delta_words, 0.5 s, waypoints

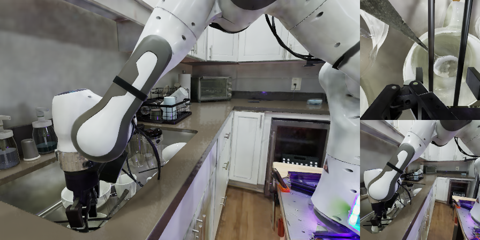R -243 376 418, 0 100 -1, 8 -1 -100, 57. Camera 278, 0 23 97, 100 0 0

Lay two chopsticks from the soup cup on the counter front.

R right 2 tipaway 0 close 40
